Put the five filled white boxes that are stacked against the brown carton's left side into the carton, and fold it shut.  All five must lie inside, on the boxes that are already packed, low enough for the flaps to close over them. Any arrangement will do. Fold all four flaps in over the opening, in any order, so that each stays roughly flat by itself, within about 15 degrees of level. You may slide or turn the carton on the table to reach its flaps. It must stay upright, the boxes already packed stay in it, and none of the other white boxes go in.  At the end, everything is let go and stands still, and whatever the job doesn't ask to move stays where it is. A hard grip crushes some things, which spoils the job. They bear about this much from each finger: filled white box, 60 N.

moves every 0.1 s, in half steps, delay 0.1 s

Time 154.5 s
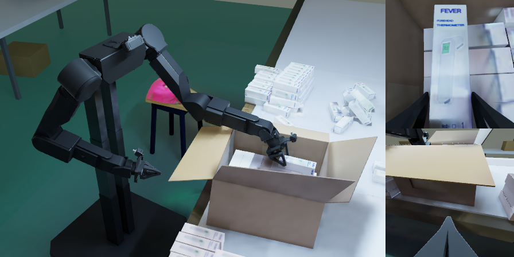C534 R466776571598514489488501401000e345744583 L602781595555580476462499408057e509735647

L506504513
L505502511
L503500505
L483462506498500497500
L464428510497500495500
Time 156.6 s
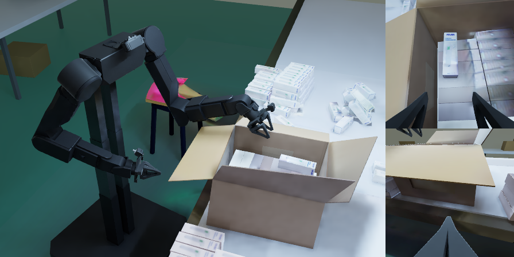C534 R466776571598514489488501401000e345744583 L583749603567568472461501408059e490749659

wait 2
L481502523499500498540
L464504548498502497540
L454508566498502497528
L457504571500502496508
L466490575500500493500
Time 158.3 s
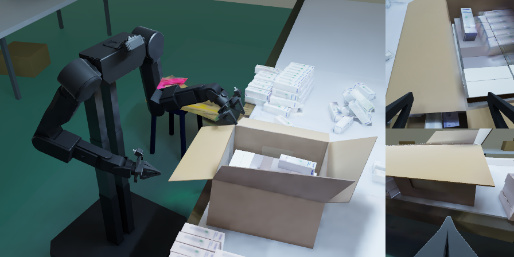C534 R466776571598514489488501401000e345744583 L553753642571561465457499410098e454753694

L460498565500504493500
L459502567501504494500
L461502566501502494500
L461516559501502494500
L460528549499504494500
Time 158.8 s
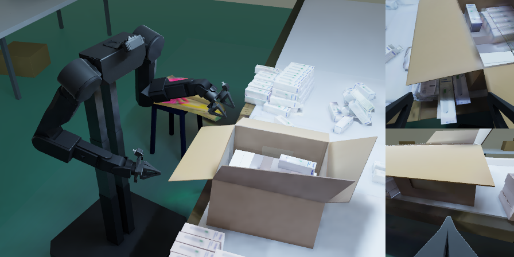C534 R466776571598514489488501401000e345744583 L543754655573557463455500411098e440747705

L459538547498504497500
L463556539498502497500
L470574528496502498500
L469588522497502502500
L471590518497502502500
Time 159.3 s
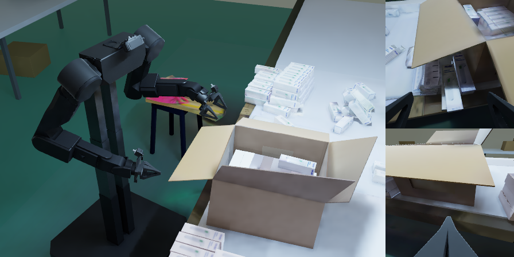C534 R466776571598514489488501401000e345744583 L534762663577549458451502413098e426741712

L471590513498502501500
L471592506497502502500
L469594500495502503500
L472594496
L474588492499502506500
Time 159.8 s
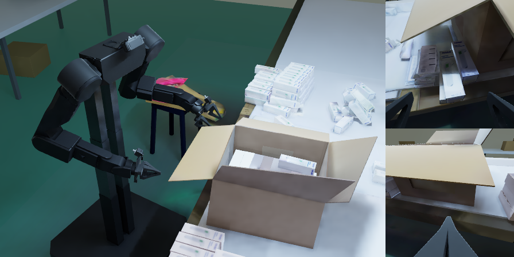C534 R466776571598514489488501401000e345744583 L529779665578544455449502414098e420739711

L481564493499502506500
L489552493
L493542488498502501500
L491544485
L496538486
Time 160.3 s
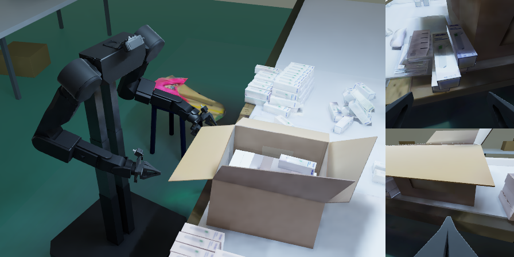C534 R466776571598514489488501401000e345744583 L524792664577545454448502415098e419740709

L502528487
L504522483498502501500
L505520485
L505520485
L505520485
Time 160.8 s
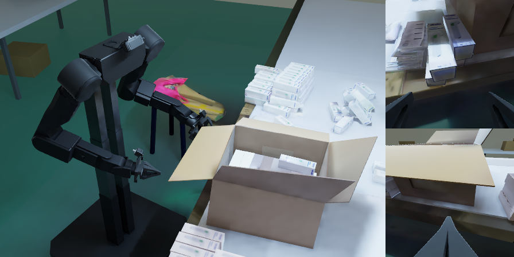C534 R466776571598514489488501401000e345744583 L522797664576546454447502415098e420741708

L505518485
L508512486
L510506489
L510504489
L510504489
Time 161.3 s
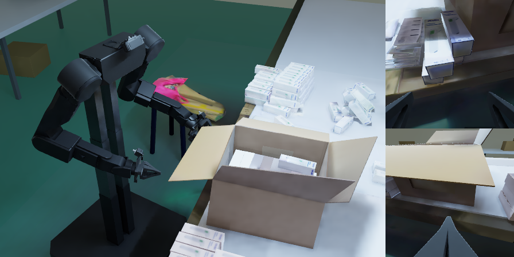C534 R466776571598514489488501401000e345744583 L521799663575546453447501415098e420742708

L510504489
L508502490
L502502496
hold
hold
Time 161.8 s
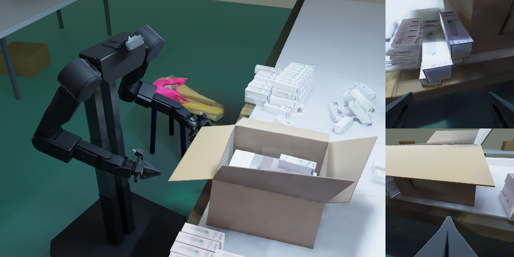C534 R466776571598514489488501401000e345744583 L522799661575546453447501415098e422743707

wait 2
L523510491
L544520480
L566514471
L570504473
L571498482
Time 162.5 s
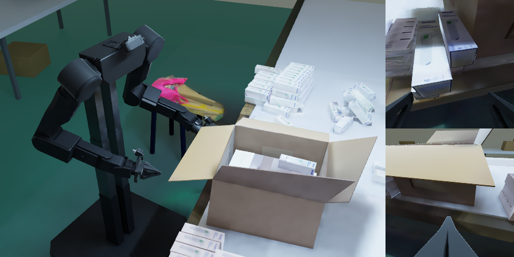C534 R466776571598514489488501401000e345744583 L532802655575545452447499415098e429747703

L573498485
L541498475
L507498463
L487502475
L488498484
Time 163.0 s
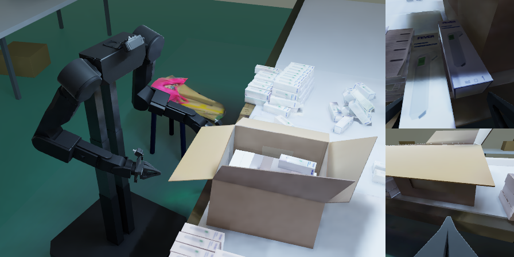C534 R466776571598514489488501401000e345744583 L540803649576546454447501415098e438751697

L508496490500488500500
L523494488500474500500
L533488477494468499500
L542482481495468496500
L532482499497480495460
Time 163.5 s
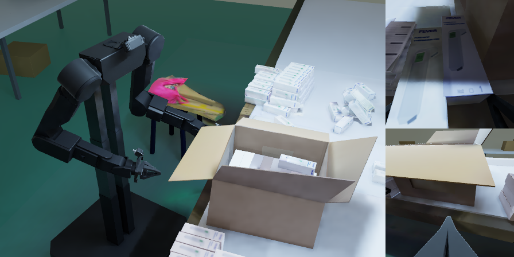C534 R466776571598514489488501401000e345744583 L543804647582548467462501407098e436754689

L513488502498492497460
L501496509500498500460
L500498507500500500460
L500498507500498500460
L501496509500498500460
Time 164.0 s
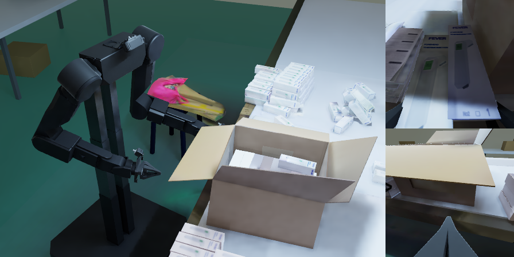C534 R466776571598514489488501401000e345744583 L546803646584546471468500405080e436756685

L474486516500506500490
L449472524500512500490
L429470537501508497490
L428474543
L446472531
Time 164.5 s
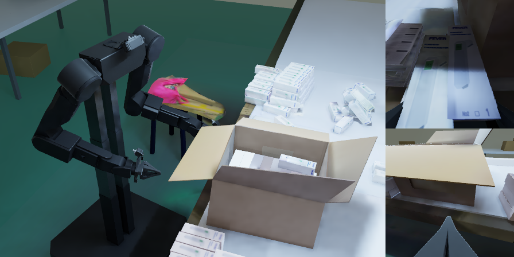C534 R466776571598514489488501401000e345744583 L536801650582548468464500407080e428752690

L446466524
L438468522
L437476523
L449454536
L466424544497500495490
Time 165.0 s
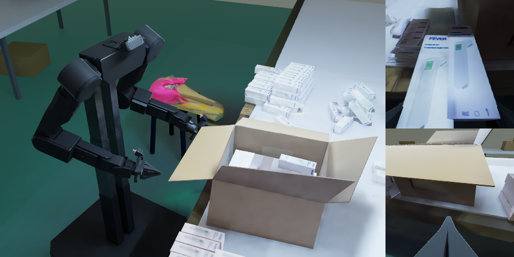C534 R466776571598514489488501401000e345744583 L522797657582548468463500407080e414745696

L488390550499500487490e464452555
L499382548500500488490e476454557
L509370530502504487490
L515362517500504486490
L511362503497504488490
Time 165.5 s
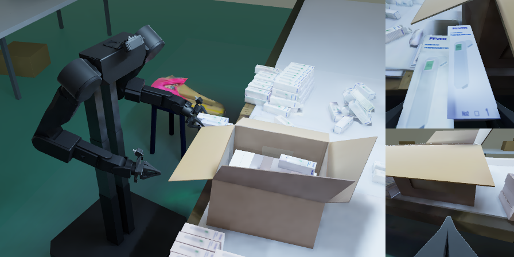C534 R466776571598514489488501401000e345744583 L519772666584544468465498406080e407736705

L508362502500504488490
L507362503502504487490
L507362500500506486490
L506408499503506489490
L502452496502504492490
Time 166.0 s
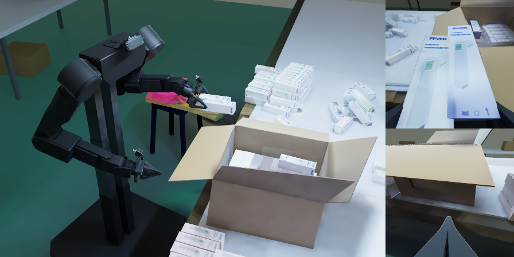C534 R466776571598514489488501401000e345744583 L521748667586539467464499407080e406733709

L498488497
L496494498
L496494498
L496494498
L498494497
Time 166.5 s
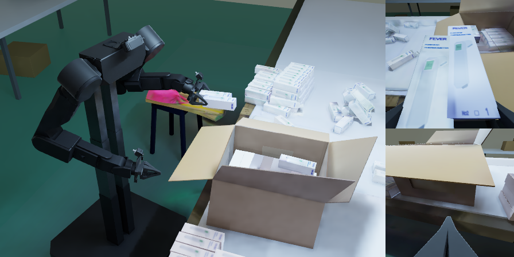C534 R466776571598514489488501401000e345744583 L521745667586538467464500407080e407733711

L499494498
L501496497
hold
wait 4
L512500474
L526500446501500502490
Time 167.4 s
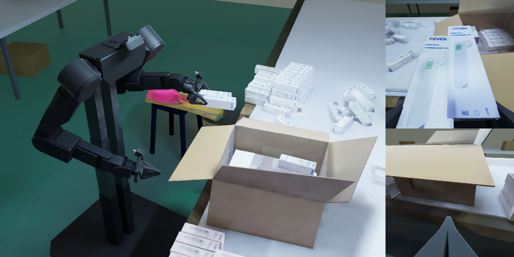C534 R466776571598514489488501401000e345744583 L521745667586539467464500407080e408733710

L539492422
L543482414495502496490
L536492421
L534496422
L537498423494500501490
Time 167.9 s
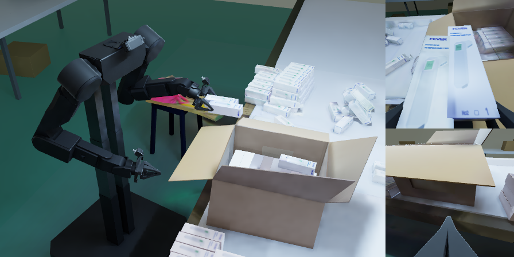C534 R466776571598514489489501401000e345744583 L529744650585540467463503407080e421746700

L539504422495500503490
L539504422
L536506421496500505490
L538508420496500505490
L539504419
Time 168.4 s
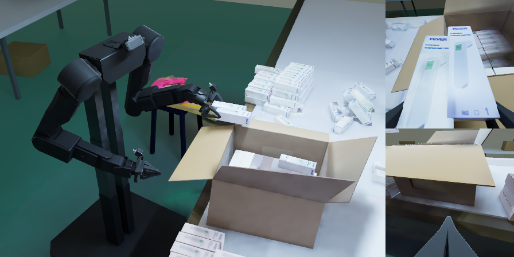C534 R466776571598514489489501401000e345744583 L536744636585542467463503407080e432754687

L538506418496500505490
L536506417497500507490e564518439
L539502415e568514446
L539504415499504503490
L543506422
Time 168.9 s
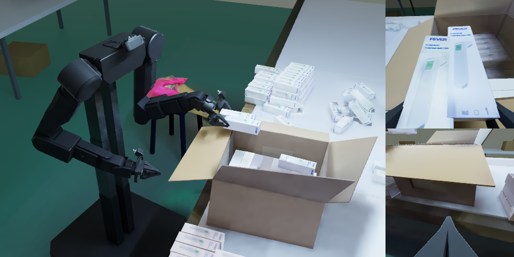C534 R466776571598514489488501401000e345744583 L544744619584543467463502407080e446759674

L543506422499500506490
L544512416498502508490e570500445
L548514418500502507490e578494454
L550514422504504507490
L557518436504502507490
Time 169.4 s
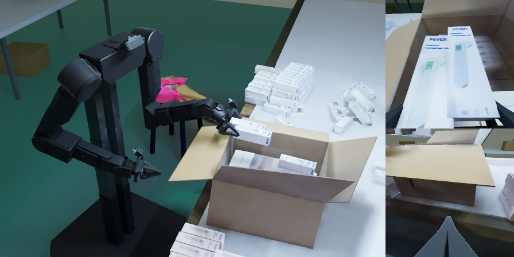C534 R466776571598514489488501401000e345744583 L553746603582547467463500407080e460759663

L561518439503500508490
L560520437504500510490e575482461
L560522437504502510490e578476463
L562524436505506511490
L568528453506500510490
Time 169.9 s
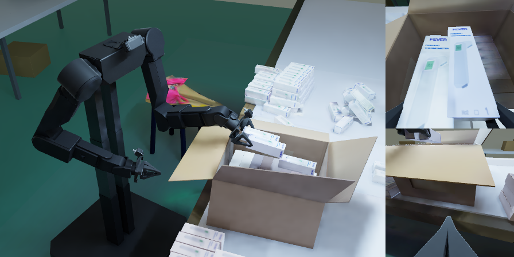C534 R466776571598514489488501401000e345744583 L568752590578554469463500407080e476755653

L568526453505500511490
L567528452505500511490
L567526452505500511490e574460464
L563532454504500514490e573456466
L564538458508502514490
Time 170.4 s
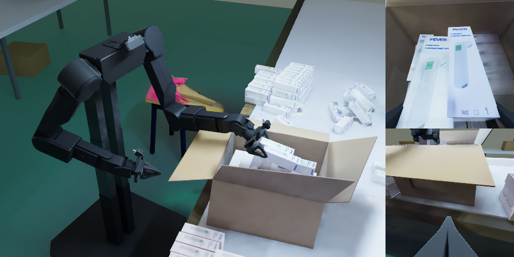C534 R466776571598514489488501401000e345744583 L581758582573561470463499407080e489749646

L561544465508500514490
L549554472508500516490
L538564479508500521490
L528562485508500521490
L517560489507500519490
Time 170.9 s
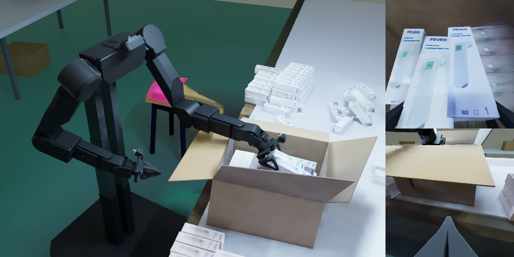C534 R466776571598514489488501401000e345744583 L592771577566571475463501407080e501740640

L505562492507500519490
L494570499508500521490
L485572502508500521490
L480558503506500517490
L480544503506500513490
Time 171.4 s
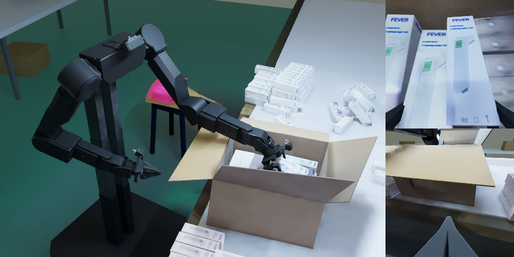C534 R466776571598514489488501401000e345744583 L595778575560577477463501407080e507734636

L484532501504500510521
L486528500504500510521
L486526500503500508519
L490514495
L493506493
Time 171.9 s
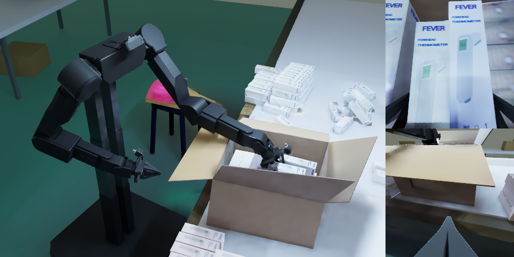C534 R466776571598514489488501401000e345744583 L594782576557579478463501407098e507734636

L495506496
L495504496
L478466502499500498500
L459430506497502495500e464542534
L454400510492502484500e455550545
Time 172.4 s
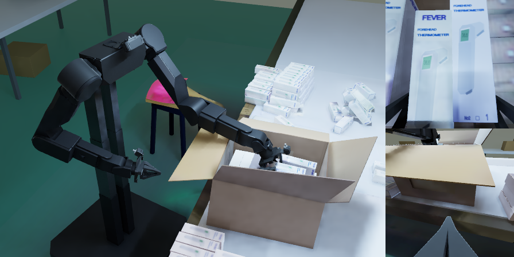C534 R466776571598514489488501401000e345744583 L590781577554582479464500407098e505736637

L456392513493504481500
L466388533492500476500
L470390542494500475500
L461398543494500478500
L459400544494500478500
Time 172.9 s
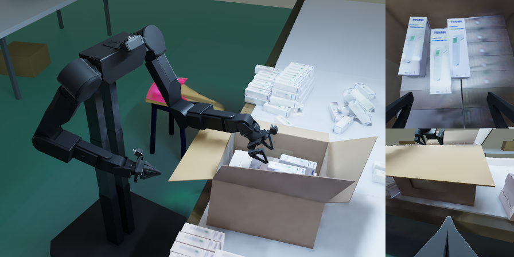C534 R466776571598514489488501401000e345744583 L579759582561575474463499407099e496745646

L475432527496502482500
L491466512498500489500
L500494507
L500498504
L500498504
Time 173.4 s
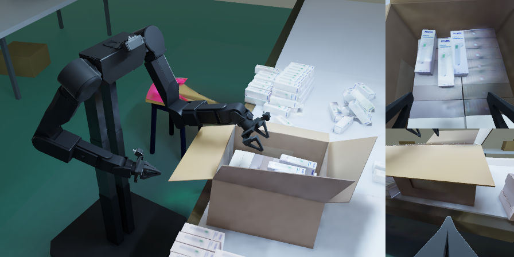C534 R466776571598514489488501401000e345744583 L575749586567569472463498407099e493748650

L500498504
hold
L500500504
L500500504
hold
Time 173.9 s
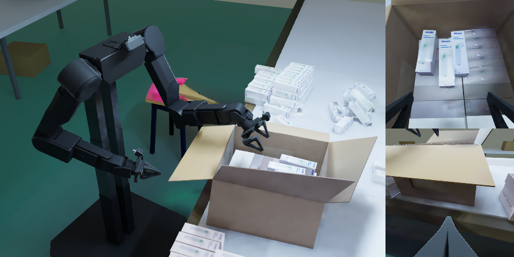C534 R466776571598514489488501401000e345744583 L575749586567569473463499407099e492748650

hold
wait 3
L486502527501502497500
L474504554500502496500
L467508572498502497500
L466504571
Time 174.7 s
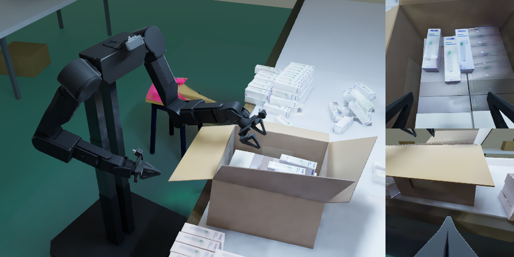C534 R466776571598514488488501401000e345744583 L571750592569568473462501408099e489750656

L471494570495502496500
L473490566494502494500
L471498570497502495500
L470498568495502496500
L471498570495500496500
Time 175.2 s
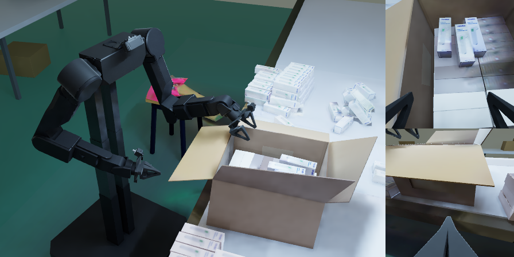C534 R466776571598514488488501401000e345744583 L562751610569565469459501409099e479753674

L471496570497500495500
L470496568497502495500
L471496570
L470498573498502497500
L471498570497502495500
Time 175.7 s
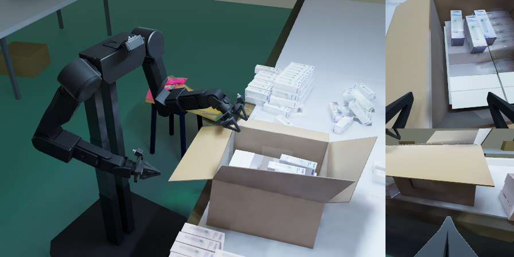C534 R466776571598514488488501401000e345744583 L555752626570563467457500410099e467752691

L470500573497500495500
L469500571
L469498571498502497500
L472498572
L470502573500500496500
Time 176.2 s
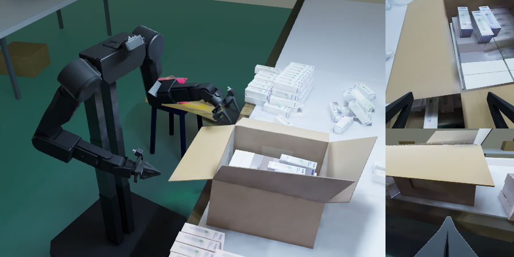C534 R466776571598514488488501401000e345744583 L547753644572560465456500410099e454746707

L471504570497502495500
L468508569
L471524567501500497500
L471536556
L472554553499500503500
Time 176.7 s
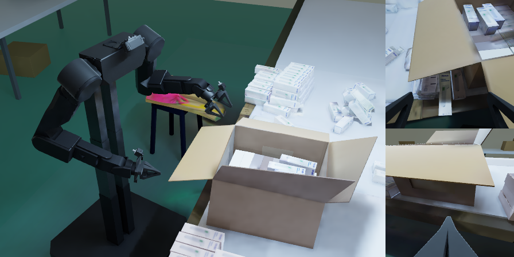C534 R466776571598514488488501401000e345744583 L540754657574555461453502412099e441738719

L477572543
L481584530499498506500
L483588522
L480596517500498507500
L477600512498498508500
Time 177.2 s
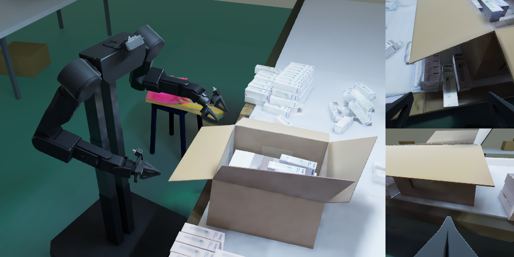C534 R466776571598514488488501401000e345744583 L536767663574553459450503413099e434734722

L478598509498498508500
L478598509500498507500
L476598508498500508500
L478596507498498508500
L483594506500498507500
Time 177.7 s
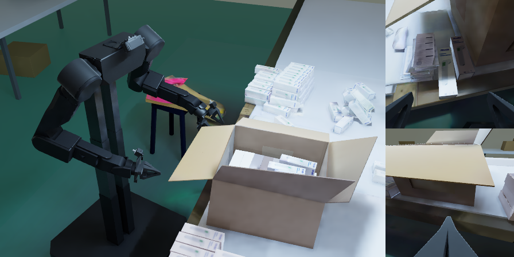C534 R466776571598514488488501401000e345744583 L531788666572555458448503415099e432736720

L484584501497498507500
L492572495
L497556495497498502500
L499538491
L497534492
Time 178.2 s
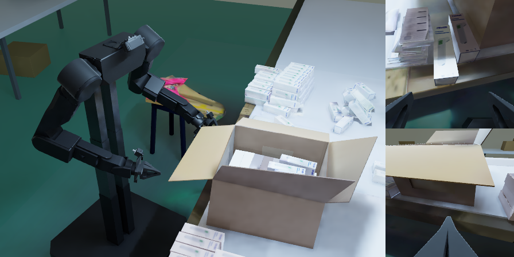C534 R466776571598514488488501401000e345744583 L528802667571556457447502415099e433737719

L501530490498500501500
L500530488
L501526490
L504522491
L503524489
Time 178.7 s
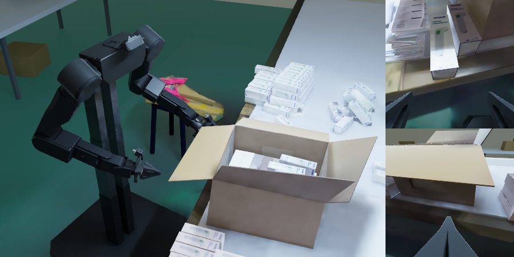C534 R466776571598514488488501401000e345744583 L527806667570557457446503416099e434738718

L502522487
L502522487
L502516487
L504510488
L506506487
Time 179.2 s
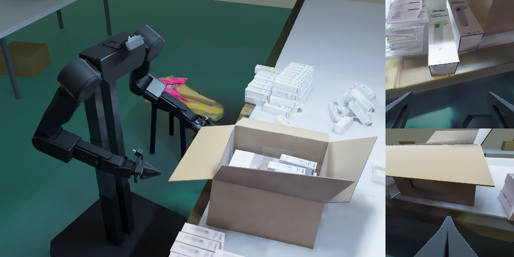C534 R466776571598514488488501401000e345744583 L526809667570557457446503416099e435739717

L506506487
L504504491
L500502496
L499504498
hold
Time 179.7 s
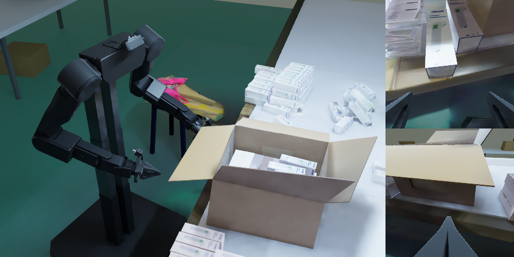C534 R466776571598514488488501401000e345744583 L527810666570556457447501415099e435740716

hold
hold
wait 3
L519510488499506498500
L537520480500512500500
L561516474501510502500
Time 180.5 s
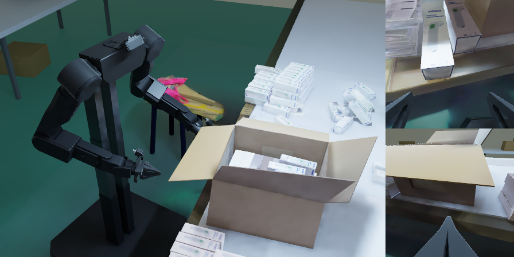C534 R466776571598514489488501401000e345744583 L528812663569556454445500416099e437741715

L575502484
L578496485
L571498482
L541500479
L515500479
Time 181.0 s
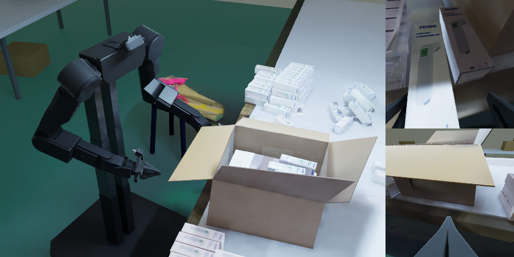C534 R466776571598514489488501401000e345744583 L544812654568555451442499418099e451746708

L492504476
L489500467
L491496470
L499490479
L518490487498486497500
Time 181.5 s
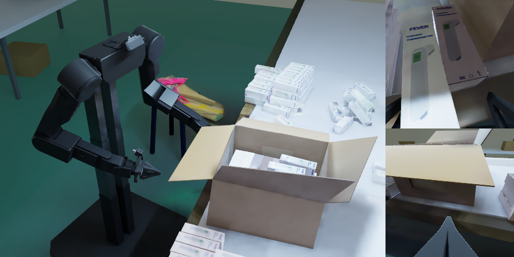C534 R466776571598514489488501401000e345744583 L543814650567557453443500418099e451748705

L532490483501472497500
L536488471496466498500
L542484476493468497500
L532486494498480497460
L517490501498494497460
